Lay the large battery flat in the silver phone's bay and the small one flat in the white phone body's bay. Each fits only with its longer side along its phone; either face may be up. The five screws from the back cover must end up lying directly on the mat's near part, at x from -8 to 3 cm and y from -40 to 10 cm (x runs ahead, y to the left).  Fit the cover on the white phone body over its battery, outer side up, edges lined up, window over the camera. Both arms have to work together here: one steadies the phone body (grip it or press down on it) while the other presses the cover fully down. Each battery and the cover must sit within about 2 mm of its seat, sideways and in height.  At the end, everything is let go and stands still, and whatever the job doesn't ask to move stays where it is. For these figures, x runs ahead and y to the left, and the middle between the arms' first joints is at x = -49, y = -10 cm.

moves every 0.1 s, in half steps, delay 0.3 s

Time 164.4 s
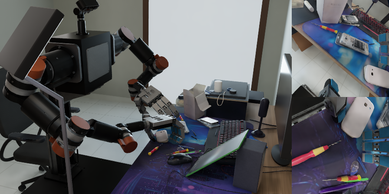C520 R520685591508600498400508505067e431629509 L514675636541588524581477446140e510632739

L487508488499498498500
Re491510505 L490508489
R500502500e491512505 L488508490
L490506491499498498500
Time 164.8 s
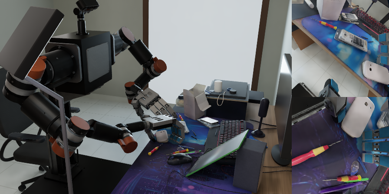C520 R520685591508600498400508505067e430630509 L511677634542588524581475447140e507635735

R502502499 L491506493
L494504494
R500502500499500498493 L496504495
R500502500500500500493 L494504496
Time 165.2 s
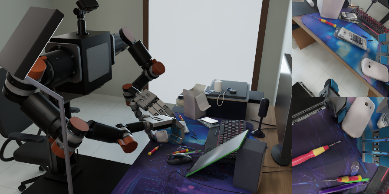C520 R520686591508600498400508505067e429631509 L509679632542587524582474448140e504637733

L494504494499498498500
L494504494
L494504496
R500502500 L497504497
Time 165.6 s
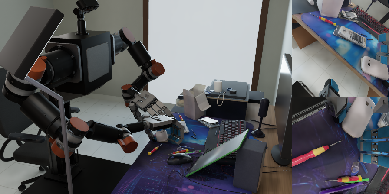C520 R520686591508600498400508505059e429631509 L508679630543587524582474449140e503638731

Re493510505 L497504497
Re492510503 L497504497
L497502497
L497502497498498501500
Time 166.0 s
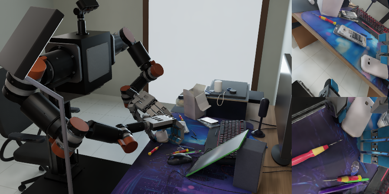C520 R520686591509600497400509504059e429631510 L507680630543587524582474449140e502639730

L497502497
R500502500 L497502497
L497502497
L497502497
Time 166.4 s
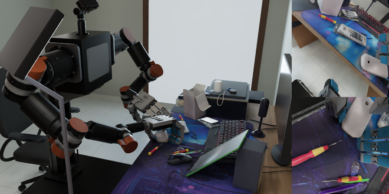C520 R520686591508600498400509505059e429632510 L506681629542587524582474450140e501640729

L497502497
L497504497
L497504497499500498500
L497502497
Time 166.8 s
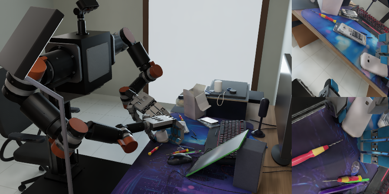C520 R520686591508600498400509505059e428632510 L505681628542587524582473450140e500640729

hold
hold
hold
hold
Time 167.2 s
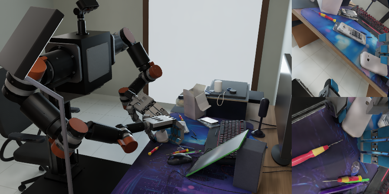C520 R520686591508600498400509505059e428632510 L505682628543587523582473450140e499641728

L498500501
L497502499
L496504499
L496502499
L496502499
L497504499
L497504499
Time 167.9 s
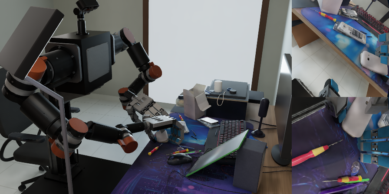C520 R520686591508600498400509505059e428632510 L504682628543587523582473450140e499641728

L496502499
L497502499
L500504500
Le491508503
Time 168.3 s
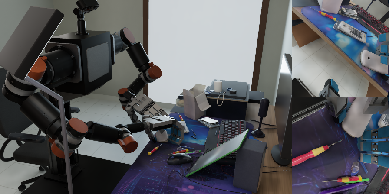C520 R520686591508600498400509505059e428632510 L504683628543587523582473450140e498641728

Le489508504
L500504500
hold
hold
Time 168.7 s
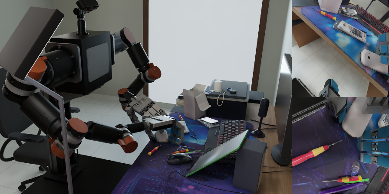C520 R520686591508600498400509505059e428632510 L504683627543587523582473450140e497642728

L500502500
hold
L500502500
L500502500
L500504500
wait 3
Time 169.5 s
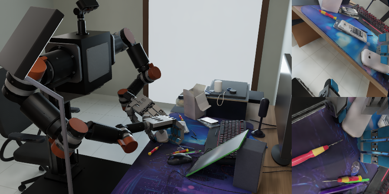C520 R520686591508600498400509505059e428632510 L504684627543587523582473450140e497642728

L500502500
Le491508503
L498502501e491508503
L501504502
L500502500
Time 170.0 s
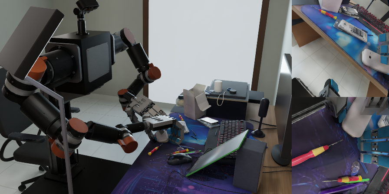C520 R520686591508600498400509505059e428632510 L503684627543587523582472450140e497643729

hold
L500502500
L500504500
hold
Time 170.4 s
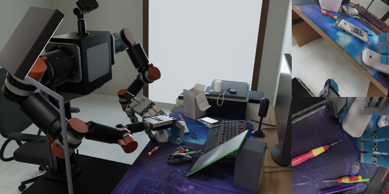C520 R520686591508600498400509505059e428632510 L503685627543587523582473450140e496643729

hold
hold
hold
hold
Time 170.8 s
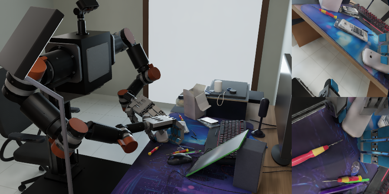C520 R520686591508600498400509505059e428632510 L503685627543587523582473450140e496643729

hold
hold
L500502500
hold
L500502500
hold
hold
L500502500
hold
L500502500
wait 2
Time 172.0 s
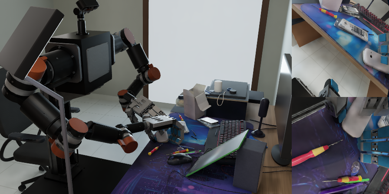C520 R520686591508600498400509505059e428632510 L503686627543587523582473450140e495644729

Le492506503
Le492506503
hold
hold
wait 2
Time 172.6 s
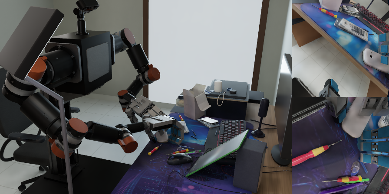C520 R520686591508600498400509505059e428632510 L503686627543587523582473450140e495644730

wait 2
R500502500500500500493 L500502500
R500502500500500500493
R500502500498500501493
R500502500498500501493
hold
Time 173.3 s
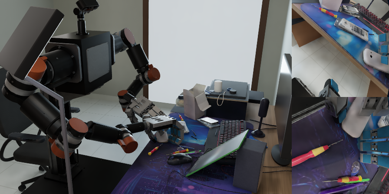C520 R520686591508600498400508505052e428632510 L503686627543587523582473450140e495644730

hold
hold
hold
hold
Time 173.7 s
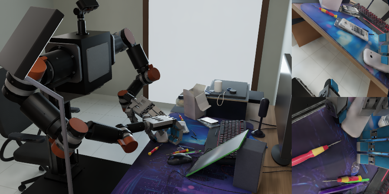C520 R520686591508600497400508505046e429632510 L503686627543587523582473450141e495644730

L500502500
hold
L500504500
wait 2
L500500500
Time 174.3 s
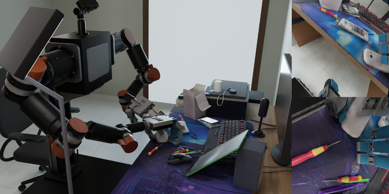C520 R520686591508600497400508505046e429632510 L504686627543587523582472450140e495644730

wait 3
L503496501
L504492501
L509492501
L511492502
L510494503
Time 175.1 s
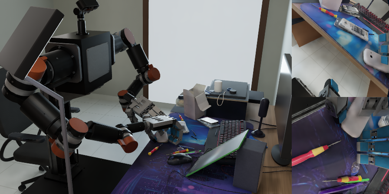C520 R520686591508600497400508505046e429632510 L504686627543587523582473450141e495644730

L507498502
L504500501
L504500501
L505500502
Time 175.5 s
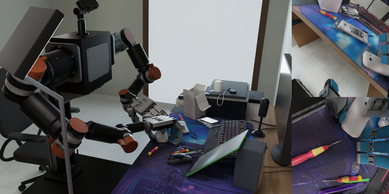C520 R520686591508600497400508505046e429632510 L506685628543587523582473450141e496643731

L505500502
L504498501
L504498501
hold
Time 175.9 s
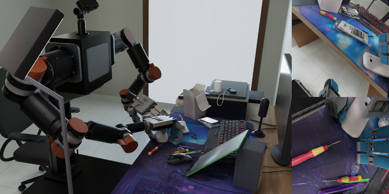C520 R520686591508600497400508505046e429632510 L507685628543587523582473450141e497643731

hold
hold
hold
L498504501
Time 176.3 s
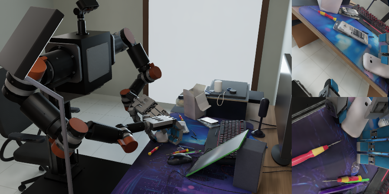C520 R520686591508600497400508505046e429632510 L507685628543587523582473450141e497643731

L498506501
L498504501
L498502501
L498502501
L498502501
L498502501
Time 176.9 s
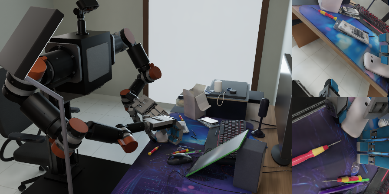C520 R520686591508600497400508505046e429632510 L507686629543587523582473450141e497643731

L498502501
L498504501
hold
L498502501
L498504501
L498504501
L496504501
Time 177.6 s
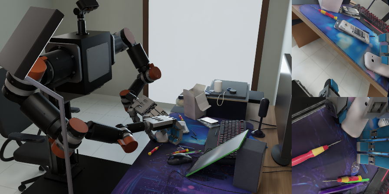C520 R520686591508600497400508505046e429632510 L507686629543587523582472450141e497643731

L496504501
L498504501
L498504501
L496504501
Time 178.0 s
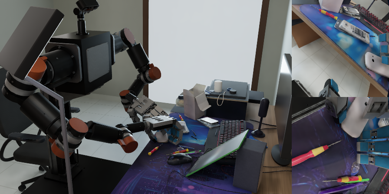C520 R520686591508600497400508505046e429632510 L506686629544587523582472450141e496643731

L500500500
hold
hold
hold
